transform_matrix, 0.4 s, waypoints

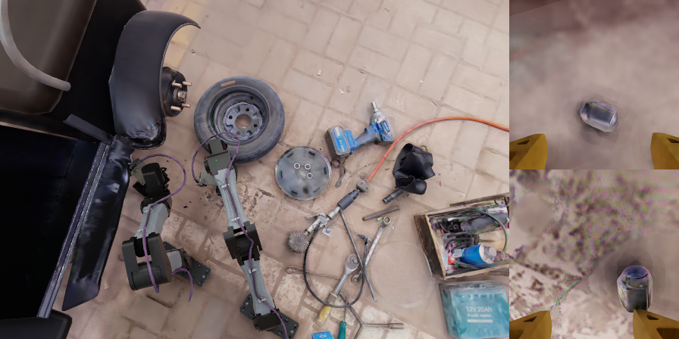R 315 174 34, -13 -9 -99, 88 44 -15, 42. L 198 449 54, 16 69 -70, 97 -25 -2, 55. Camera 197 -24 1295, 17 12 -98, 50 -86 -1
right matrix: -0.450 0.884 -0.127 0.315 0.893 0.441 -0.089 0.174 -0.023 -0.153 -0.988 0.034; gripper: 0.042
left matrix: 0.188 0.969 0.162 0.198 0.677 -0.247 0.693 0.449 0.712 -0.021 -0.702 0.054; gripper: 0.055

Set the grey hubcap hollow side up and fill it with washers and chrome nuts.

right matrix: -0.545 0.839 -0.011 0.330 0.839 0.545 -0.014 0.189 -0.006 -0.017 -1.000 0.027; gripper: 0.043
left matrix: 0.287 0.902 0.321 0.199 0.587 -0.431 0.685 0.461 0.757 -0.008 -0.654 0.032
